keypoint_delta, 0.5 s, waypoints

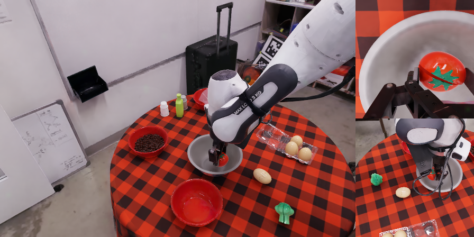R 115 658 587, 2 100 1, -54 2 -84, 58. Camera 718, -3 62 78, 100 5 0

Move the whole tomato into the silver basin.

R503519502474503465517499531
